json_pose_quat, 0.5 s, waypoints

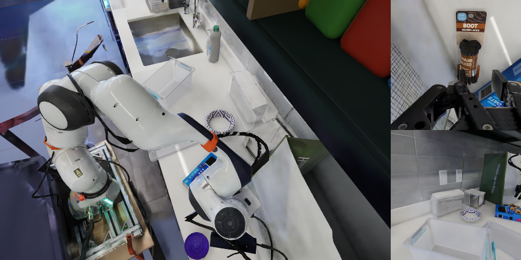R 419 -383 98, 33 20 -92, -75 65 -13, 39. Camera 183 -508 949, 28 48 -83, 86 -50 0
{"arm": {"position": [0.419, -0.383, 0.098], "rotation": [0.194, -0.418, 0.887, 0.019], "gripper": 0.039}}

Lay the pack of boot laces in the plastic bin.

{"arm": {"position": [0.420, -0.390, 0.097], "rotation": [0.185, -0.424, 0.886, 0.016]}}
